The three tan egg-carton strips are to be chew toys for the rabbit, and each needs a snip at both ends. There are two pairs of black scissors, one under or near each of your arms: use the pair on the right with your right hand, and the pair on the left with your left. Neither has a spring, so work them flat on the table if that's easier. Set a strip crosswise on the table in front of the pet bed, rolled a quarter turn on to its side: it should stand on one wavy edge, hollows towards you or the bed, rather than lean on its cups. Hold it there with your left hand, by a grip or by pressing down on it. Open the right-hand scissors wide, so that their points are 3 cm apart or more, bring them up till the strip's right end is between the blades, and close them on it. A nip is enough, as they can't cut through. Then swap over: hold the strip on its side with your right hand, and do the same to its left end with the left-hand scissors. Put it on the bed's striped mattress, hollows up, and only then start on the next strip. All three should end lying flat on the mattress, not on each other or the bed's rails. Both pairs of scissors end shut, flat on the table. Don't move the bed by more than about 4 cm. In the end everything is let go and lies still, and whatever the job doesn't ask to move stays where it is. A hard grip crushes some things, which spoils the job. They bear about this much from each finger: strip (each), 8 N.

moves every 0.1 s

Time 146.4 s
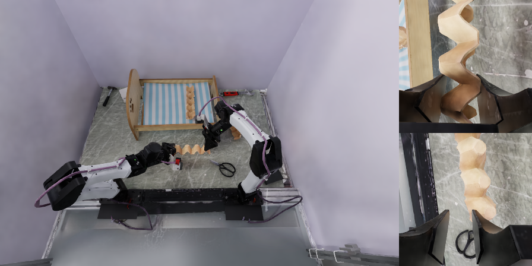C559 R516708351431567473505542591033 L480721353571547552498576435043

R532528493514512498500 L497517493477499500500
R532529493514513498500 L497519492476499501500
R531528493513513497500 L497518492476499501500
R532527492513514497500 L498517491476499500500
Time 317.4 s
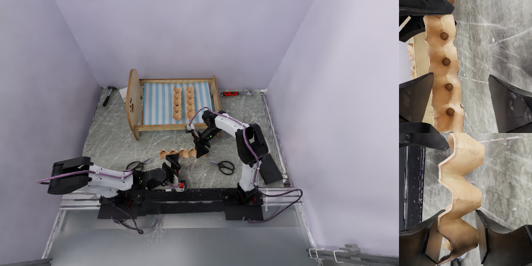C559 R506727349434561456485547587043 L486724336571537560495588452080

L519469495502504485500
L517472496501504486500
L515474497501503488500
L512478499501502490500
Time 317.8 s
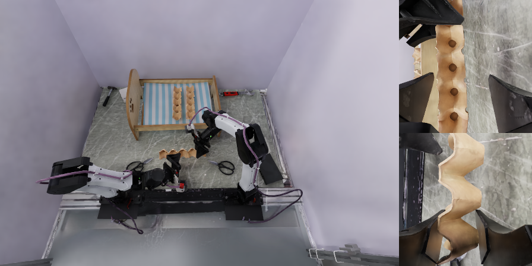C559 R506727350434561456485547587043 L489720335575531558500588453080

L509483500501501493500
L507488500501501495500
L504493500
L502497500
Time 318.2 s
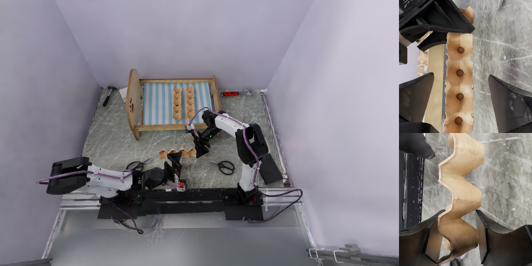C559 R506727350434561456485546587043 L491717335577526558505589454080

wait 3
L499502500
L499502500
L499502500
L499502500
L499502500
L499502500
hold
L503504509
L507506519499500502500
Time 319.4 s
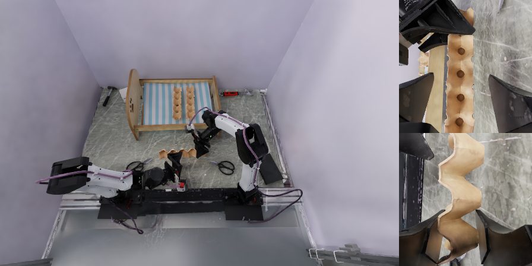C559 R506727350434561456485546587043 L491717336578526557503589454080

L508509526
L507508528
L507505522
L506501514501502497500
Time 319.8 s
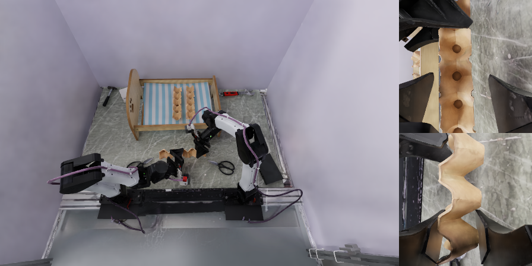C559 R506727350434561456485546587043 L492722343576531558500588452080

L506498513501502496500
L506496512501502495500
L505498513501501496500
L504499513501500497500
